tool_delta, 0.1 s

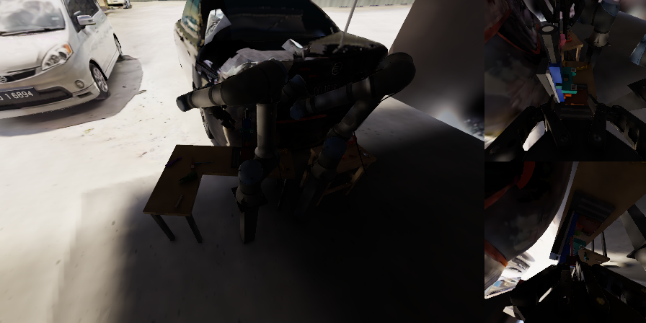R 116 616 1005, -66 75 0, 27 24 -93, 14. L -55 661 979, 71 70 3, 3 1 -100, 72. Camera 1448, 0 71 70, 100 0 0

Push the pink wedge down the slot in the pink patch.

R496494509502495506486 L500500500500500500501
